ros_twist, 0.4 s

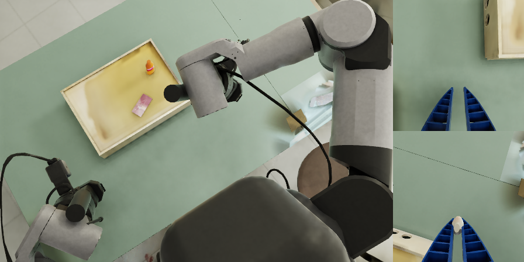R 360 -251 132, 14 -41 -90, -94 -33 1, 11. L 325 229 90, 37 0 -93, 0 -100 0, 17. Camera 153 -23 983, 16 -10 -98, -54 -84 0

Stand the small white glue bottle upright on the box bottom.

right_twist: {linear: {x: 0.069, y: 0.131, z: 0.001}, angular: {x: 0.01, y: 0.00, z: 0.53}}
right_gripper: {position: 0.000}
left_twist: {linear: {x: 0.000, y: 0.000, z: 0.000}, angular: {x: 0.00, y: 0.00, z: 0.00}}
left_gripper: {position: 0.018}
